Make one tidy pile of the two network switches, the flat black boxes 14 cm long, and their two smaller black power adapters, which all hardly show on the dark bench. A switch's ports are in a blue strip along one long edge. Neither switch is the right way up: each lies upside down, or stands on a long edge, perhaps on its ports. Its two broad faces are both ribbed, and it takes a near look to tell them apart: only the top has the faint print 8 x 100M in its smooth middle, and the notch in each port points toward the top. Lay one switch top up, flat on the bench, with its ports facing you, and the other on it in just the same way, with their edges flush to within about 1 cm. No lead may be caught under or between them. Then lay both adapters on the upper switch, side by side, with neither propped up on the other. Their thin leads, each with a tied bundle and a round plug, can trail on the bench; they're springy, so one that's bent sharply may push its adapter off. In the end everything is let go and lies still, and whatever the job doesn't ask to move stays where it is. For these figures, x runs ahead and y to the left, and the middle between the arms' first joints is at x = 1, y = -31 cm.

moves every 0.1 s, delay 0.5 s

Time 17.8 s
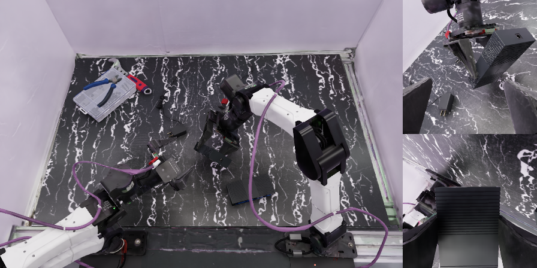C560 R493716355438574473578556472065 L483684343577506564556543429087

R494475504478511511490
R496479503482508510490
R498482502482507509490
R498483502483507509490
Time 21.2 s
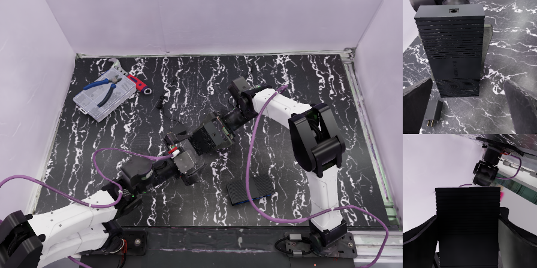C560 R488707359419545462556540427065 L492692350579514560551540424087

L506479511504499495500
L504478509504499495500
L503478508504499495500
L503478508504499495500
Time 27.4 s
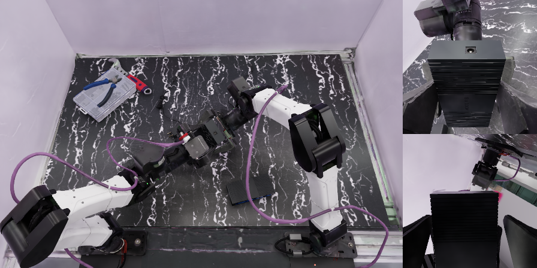C560 R488707358419545462557540428086 L500686358579507561554540426065

R529497513513503502500 L502540498483507528490
R527499516520505503500 L499547496481507530490
R526497516525506503500 L497548495481507531490
R524495520530506504500 L496545495481507530490
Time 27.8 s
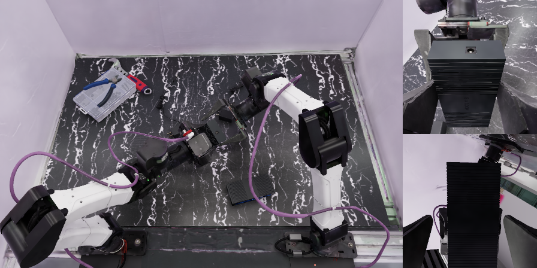C560 R497700364418546466554543428086 L502687359578515560551540424065

R523496524533507504500 L495543494481508530490
R523499526533507504500 L494542492481508529490
R523501528533508503500 L493541490481508529490
R522500530534508503500 L492540488480508529490
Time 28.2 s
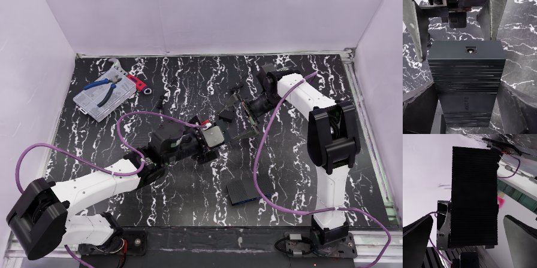C560 R506698367416546473550549429086 L506693361575539554539540417065

R522499530535508503500 L491539488480508529490
R522497531535509503500 L490537488480508530490
R523495532535509503500 L489537485480508530490
R523494532534509503500 L487537484480508531490
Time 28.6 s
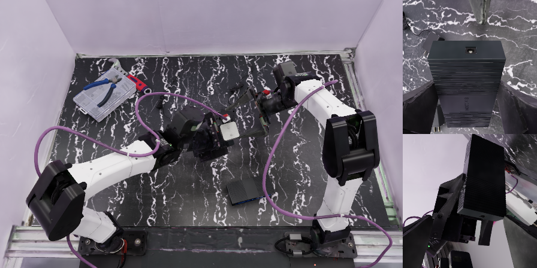C560 R513696370412547490542567439086 L508702363564563543526535410065

R522493532533509503500 L484536483480508531490
R519492529530508503500 L482539483480508532490
R516491526527507502500 L480540482480507531490
R511490522521505502500 L478533481483506525490
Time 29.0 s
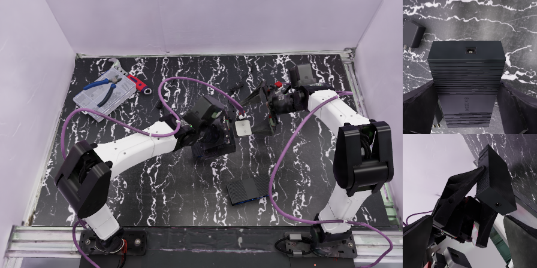C560 R520695374410543509535582456086 L511711365550581530515526405065

R506490518515503501500 L476529480486505520490
R504491514511502500500 L476523480489504515490
R503493511508502500500 L480519484492503511490
R503494510507502500500 L484519486493503509490
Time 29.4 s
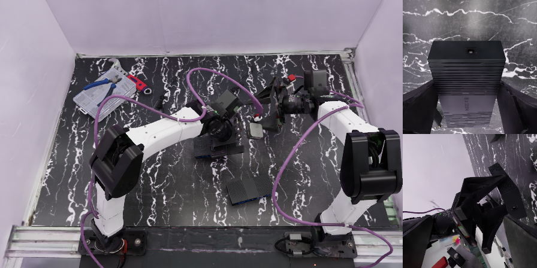C560 R527695379410537525530592474086 L514721366531594516505515401065

R503494510506502500500 L485519486493503509490
R503496508505502500500 L485517486494503508490
R503497506504502500500 L485517487494503508490
R502498505 L485517487494502507490
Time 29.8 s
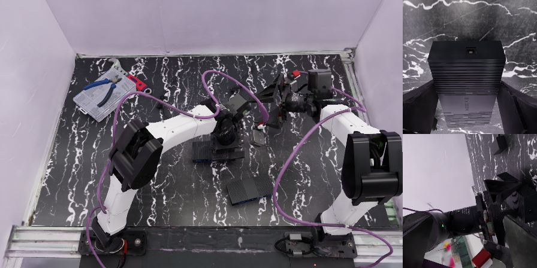C560 R528694382411533531529594483086 L513730365518598507501507400065

R501500502 L485520486494502507490
L484522485494502508490
L482522484493502508490
R500502500 L482519483493502509490
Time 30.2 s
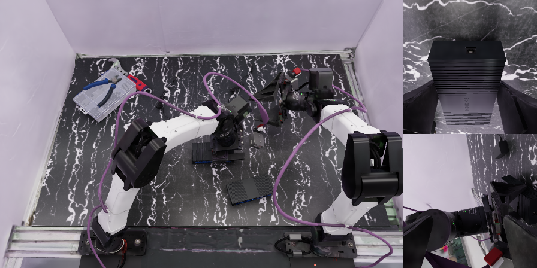C560 R529693383411531533529595487086 L512733365517598506500506400065

R500502500 L482516483493502508490
L483514483493502508490
L483514483493502508490
L482514483493502508490
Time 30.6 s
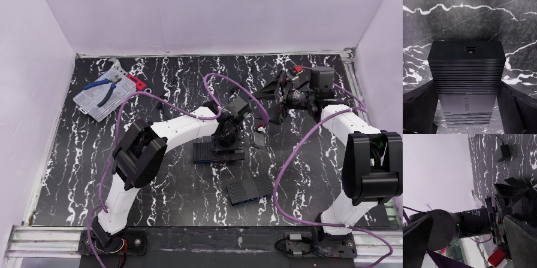C560 R529692384411530534528595489086 L513734365517598507500507400065

L483513484493502508490
L485510486494502507490
L490507491496501505490
L494503495497501502490
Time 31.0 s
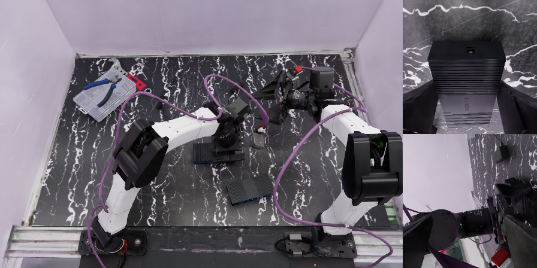C560 R529692385411531534529595489086 L513735365517598507500507400065

L497502496
L497502496
L497502496498501501522
L497502497498501501522
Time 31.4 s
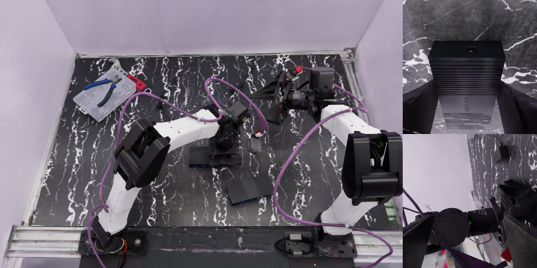C560 R529692385411531534529595488086 L510738363512599503499503400065

L497502497498501501521
hold
L502498501
L503498502
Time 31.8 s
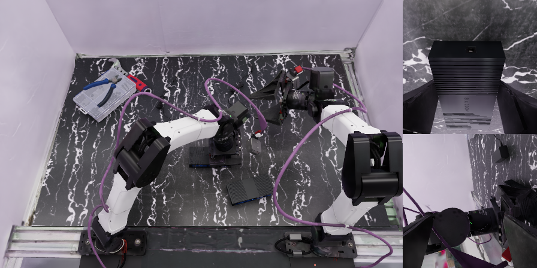C560 R529692385411531534529595488086 L510738362512599503499503400065

L503498502
L503488502
L503478502
L503465502
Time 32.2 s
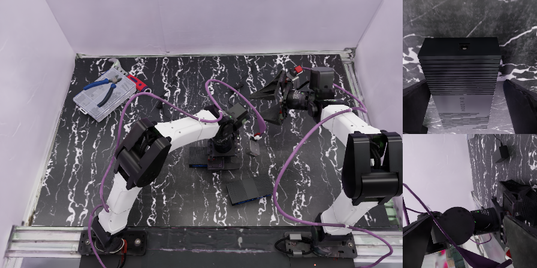C560 R529692385411531534529595488086 L508739361509600501497501400085

L505453504502499498500
R501494497504500500500 L511451500503498496500
R503489495508501500500 L515453494503496495500
R504483493513501500500 L524462483503494493500
R505478495517502501500 L535467476503491490500
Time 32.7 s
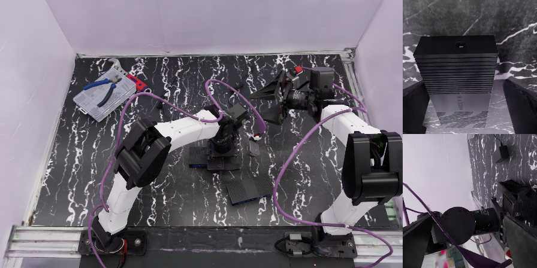C560 R529692385411531534529595488086 L508738360508600499497499400085

R506478499518502501500 L540470475504489488500
R507479500519503501500 L544472476505487486500
R507478500519503501500 L546474479506486485500
R507478499520503501500 L548475480506485484500
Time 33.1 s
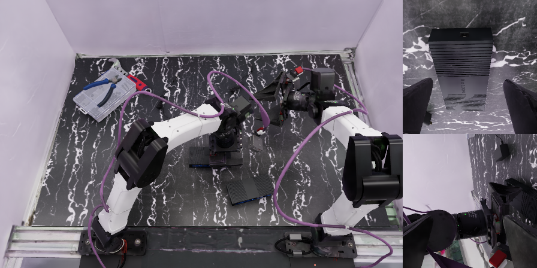C560 R529691383411530535529595490086 L510731360509600499497499400085

R506476500520503500500 L547477480506485484500
R506478501519503500500 L544478483505485484500
R505481502516502500500 L538478488506486485500
R505486503514502500500 L532479493506487487500
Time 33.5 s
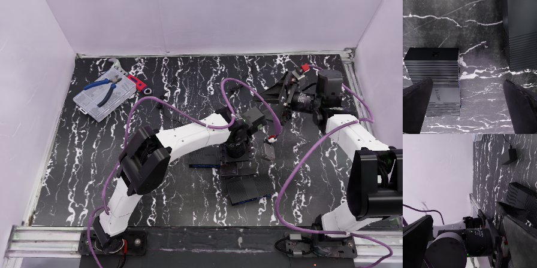C560 R530685379412524540528596503086 L519729350512599499502499400085

R505491504510502500500 L524479499506489489500
R504493504509502500500 L522479500506490490500
R504493503508502500500 L520480501505491490500
R503493503508502500500 L519480501505492491500
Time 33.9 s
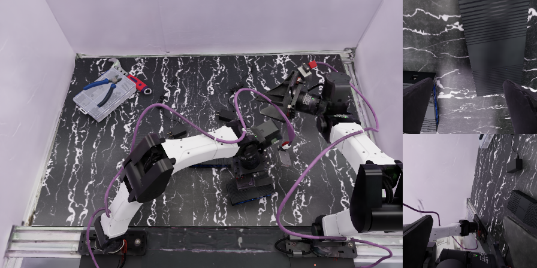C560 R531679377412517545528594518086 L530728341521598501510499401085

R504492503507502500500 L519480501505493491500
R504493504507502500500 L518480502506494491500
R504494504507502500500 L519481502506494491500
R503495504507502501500 L519481503506494491500
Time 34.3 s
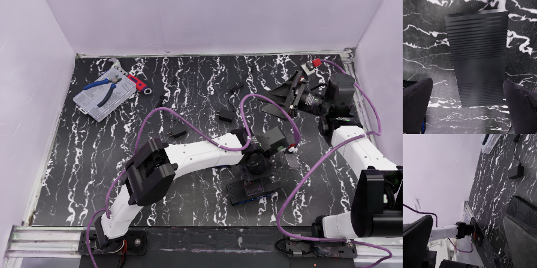C560 R532676376413514547528593525086 L535727338525597503517499401085

R503496504506502501500 L518481503505494491500
R503496505505502500500 L515481505505494492500
R503496505504502500500 L513482507505495493500
R503496505504501500500 L512482508505495493500
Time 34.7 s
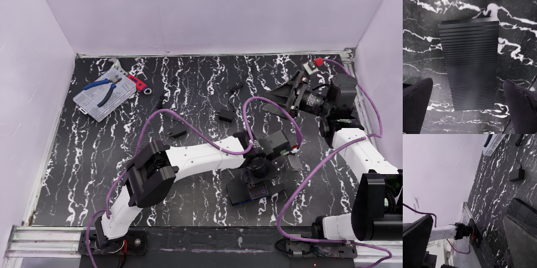C560 R533674376413512548528591529086 L537727336527596504519499402085

R503497506503501500500 L512482508505496493500
R503497506503502500500 L512482507505496493500
R502498505503501500500 L511482506504497493500
R501499504 L509483505503498494500
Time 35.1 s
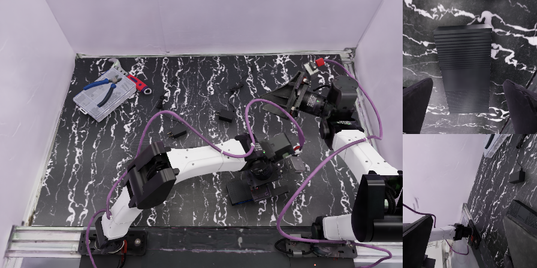C560 R533674375413510548528591531086 L539727335528596505521499402085

R500500504 L507484504503499495500
R500501503 L505487503502499496500
R500502503 L503491502
R500502502 L501497500
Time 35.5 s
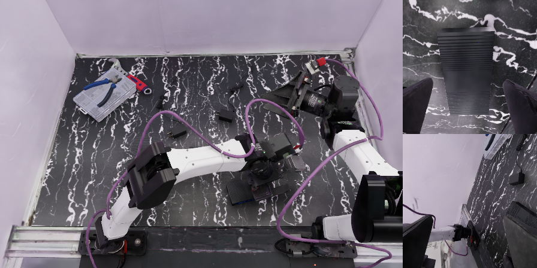C560 R533673376413509549528590533086 L540726336529595508523501403085

hold
L499503499
L499503499
L499503499
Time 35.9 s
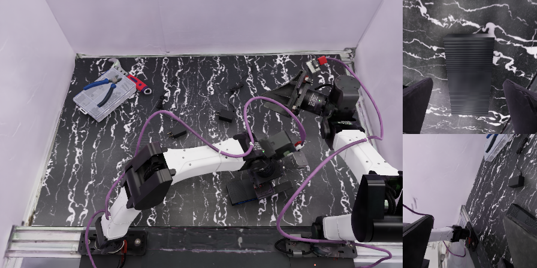C560 R533672376413508549528589535086 L542722337533594511525502403085

L499503499
L499503499
L499503499
L499503499
L499503499
L499503499
L499503500
L499502500
L499502500
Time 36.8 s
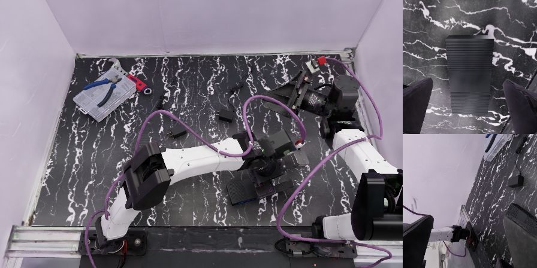C560 R533673376413508549528590534086 L542721337534593511525502403085

L499503499
L500515500
L501525500499502501500
L501528500
L499534499499502502500
L498536498499502503500
L498537498499502503500
L498534499499502503500
L498530499499502502500
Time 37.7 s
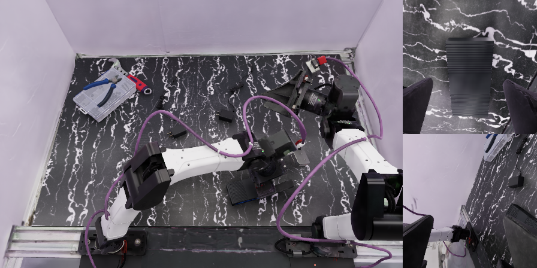C560 R533673376413508549528590534086 L543722337535593512525502403085

L498527499
L497527498
L497527498499502503500
L496528498499502503500
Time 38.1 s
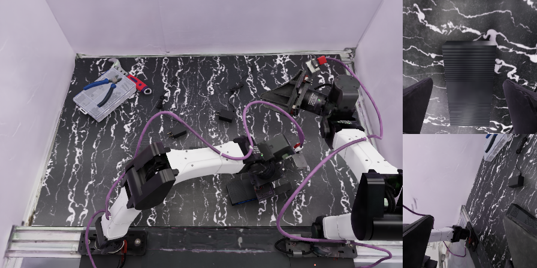C560 R533673376413508549528590534086 L543727337535593511525502403085

L496526498499502503500
L495523497499502503500
L495520497499502503500
L495519498499502503500
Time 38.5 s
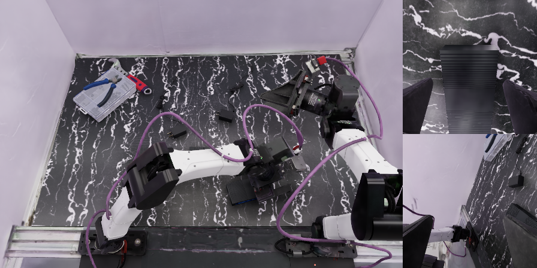C560 R533673376413508549528590534086 L543730337536593512525502403085

L494519497499502504500
L494519497499502504500
L494517497498501504500
L496512498499501503460
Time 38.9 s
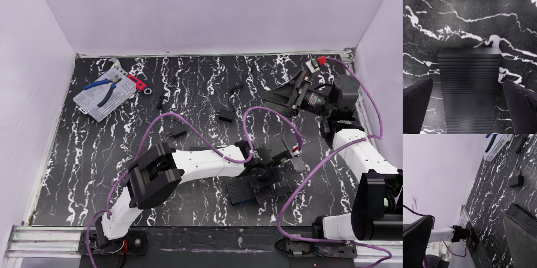C560 R533673376413508549528590534086 L544732338536593512525502403085

L499504499499501501460
L501499500500501499460
L500499501501500500460
L500499501501500500460
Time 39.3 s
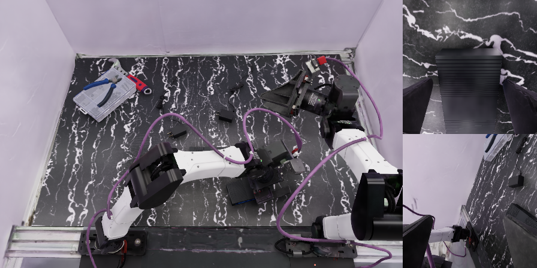C560 R533673376413508549528590534086 L543735337534593511525503403085

L500499501501500500460
hold
hold
hold
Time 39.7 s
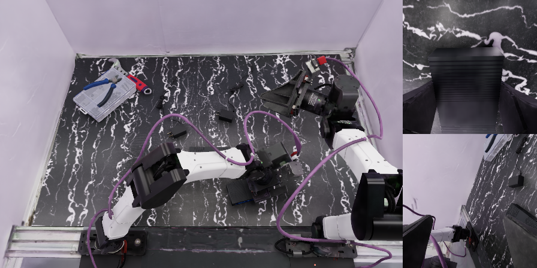C560 R533673376413508549528590534086 L542737336533594510524502403065

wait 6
L500485501
L500471501
L496457502499499495490
L493443504498497490490
L494438505497497486490
L489434505496495480490
L484439509494494476490
L480446510492493473490
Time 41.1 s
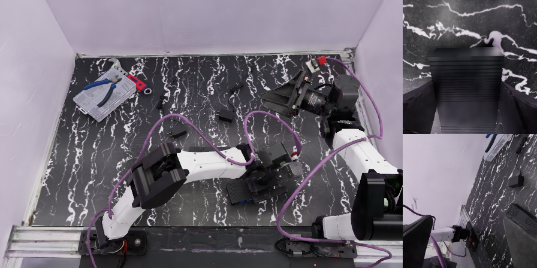C560 R533673376413508549528590534086 L542737336532594510523502403065

L485446511491492469490
L492443511492492466490
L495440510492493465490
L496438509492494464490
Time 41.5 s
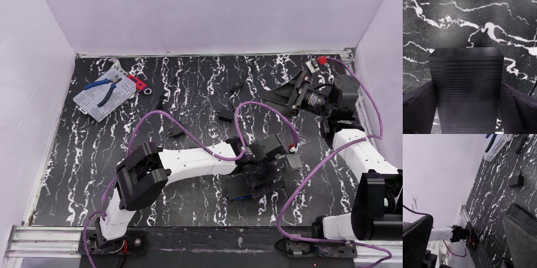C560 R533673376413508549528590534086 L539724337541591510524500403065

L496437509492495463490
L494437509493495463490
L493436508493496464490
L492434508493496464490
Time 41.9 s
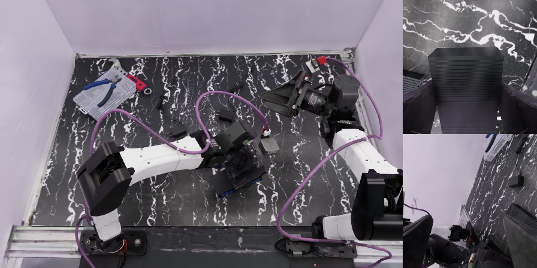C560 R533673376413508549528590534086 L529715340558581508530488405065

L491433507494497463490
R495501490503498501500 L489433507494497463490
R489501481507495501500 L488433506495497464490
R482502468512492502500 L487432506495498464490
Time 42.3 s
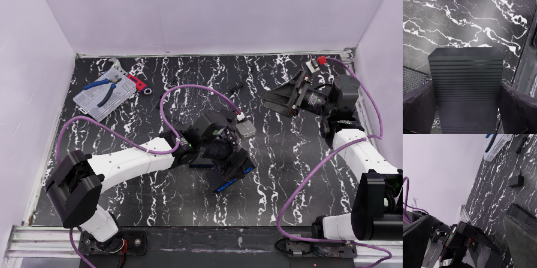C560 R533673376413508549528590534086 L523704344576564509533474409065

R477501458515490503500 L486432505496498465490
R480497462515490503500 L490441503498500472490
R480494461517490504500 L489442502499500473490
R480494460518489504500 L487443501499500473490
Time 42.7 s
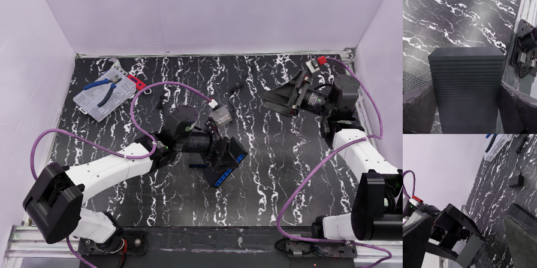C560 R533673376413508549528590534086 L517693347590542513531459414065

R481498461516490503500 L485450501499500476490
R479497458517489503500 L483449502499499476490
R480496458519489504500 L484447502500499476490
R482498461517490504500 L485451500500499478490
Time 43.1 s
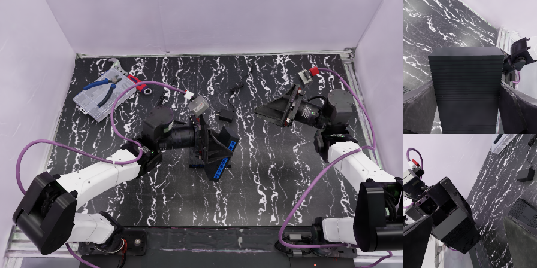C560 R528674367410502543523587544086 L512683350597519517525447419065

R484498464515491504500 L485455500501500480490
R487497468514493503500 L487460499501500483490
R488498470513494503500 L488465500501500486490
R490499474511495503500 L489471500501500488490
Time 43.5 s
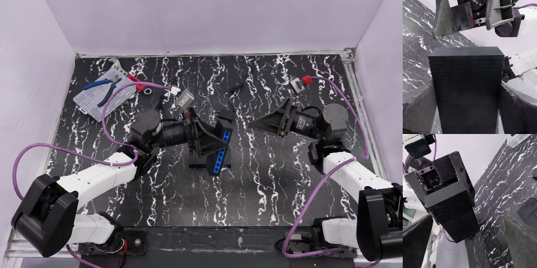C560 R522674356406495534516581557086 L509675352598502520517440422065

R493501483509497502500 L491476500500500491490
R495502487507499502500 L492481500500500493490
R495502488507499502500 L494484500500500495490
R495504487506499501500 L494486501501500496490
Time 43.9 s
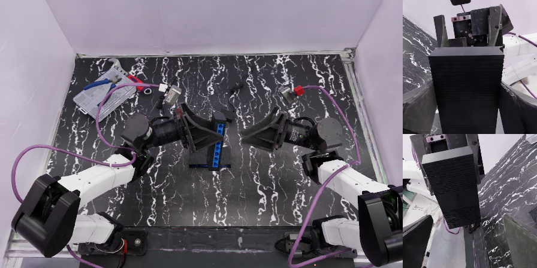C560 R516674346403489523507573568086 L506668353597488522510437423065

R495503488506499501500 L494487501501500496490
R496503488506500501500 L494487501501499496490
R496503488506500502500 L495488501501500497490
R497504490505500502500 L497491499
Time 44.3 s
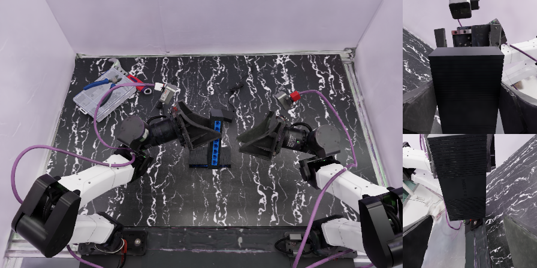C560 R514673341403486517503569572086 L504664353596483522506436423065

R498503494505501501500 L498493499
R499503497504502501500 L500494498
R500504498503502501500 L500495499
R500504497 L501497500
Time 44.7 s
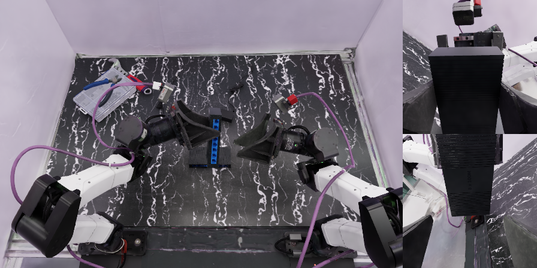C560 R512673338402485514500567575086 L504663353596481522505436423065

R500504497 L501498501
R500504498 L501498501
L501498501
L501498501
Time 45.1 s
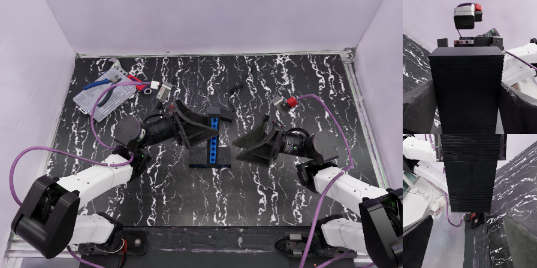C560 R512673336402484513499564577086 L503662353595480522504436423065

L501498501
hold
hold
hold
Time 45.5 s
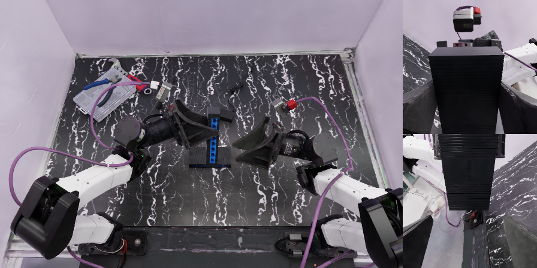C560 R512674336402483513500564577086 L503662353595480522504436423065

hold
hold
hold
hold
